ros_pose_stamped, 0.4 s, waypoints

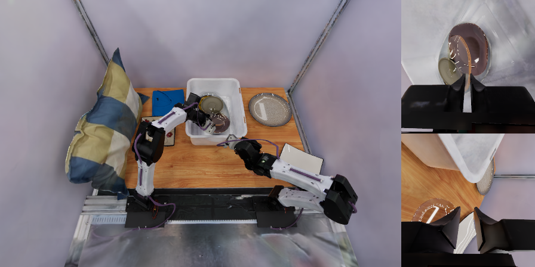R 262 -211 140, 85 -9 -52, 44 -40 80, 32. L 431 9 103, 15 -67 -72, -62 51 -60, 7. Camera -168 54 963, 51 -1 -86, 0 -100 1
right_pose: {position: {x: 0.2616, y: -0.2105, z: 0.1397}, orientation: {x: 0.743, y: 0.455, z: 0.387, w: 0.301}}
right_gripper: {position: 0.0315}
left_pose: {position: {x: 0.4308, y: 0.0094, z: 0.1035}, orientation: {x: 0.332, y: -0.867, z: 0.367, w: 0.055}}
left_gripper: {position: 0.0071}

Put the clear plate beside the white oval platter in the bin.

right_pose: {position: {x: 0.2096, y: -0.1887, z: 0.1008}, orientation: {x: 0.777, y: 0.350, z: 0.359, w: 0.381}}
right_gripper: {position: 0.0321}
left_pose: {position: {x: 0.4284, y: 0.0017, z: 0.0768}, orientation: {x: 0.353, y: -0.880, z: 0.286, w: 0.137}}
left_gripper: {position: 0.0341}
